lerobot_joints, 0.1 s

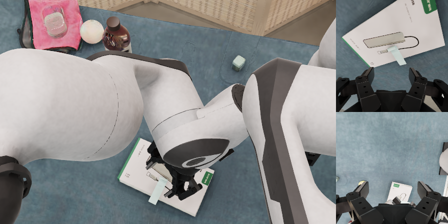R joints 0 -40 1 -153 1 111 45, 324 -243 302, -3 0 -100, -100 -1 3, 85. L joints -24 9 -24 -140 11 121 -58, 257 -9 88, -22 40 -89, -70 -70 -14, 63. Camera 18 -69 1003, 40 7 -91, 18 -98 0
{"right_j1.pos": 0.1, "right_j2.pos": -40.3, "right_j3.pos": 0.5, "right_j4.pos": -153.3, "right_j5.pos": 0.7, "right_j6.pos": 111.3, "right_j7.pos": 44.7, "right_grip.pos": 100, "left_j1.pos": -23.7, "left_j2.pos": 9.1, "left_j3.pos": -24.4, "left_j4.pos": -140.0, "left_j5.pos": 11.1, "left_j6.pos": 120.9, "left_j7.pos": -58.4, "left_grip.pos": 74}

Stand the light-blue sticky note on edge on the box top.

{"right_j1.pos": 0.1, "right_j2.pos": -40.3, "right_j3.pos": 0.5, "right_j4.pos": -153.3, "right_j5.pos": 0.7, "right_j6.pos": 111.3, "right_j7.pos": 44.7, "right_grip.pos": 100, "left_j1.pos": -26.4, "left_j2.pos": 13.1, "left_j3.pos": -25.8, "left_j4.pos": -136.5, "left_j5.pos": 17.5, "left_j6.pos": 115.8, "left_j7.pos": -53.3, "left_grip.pos": 88}
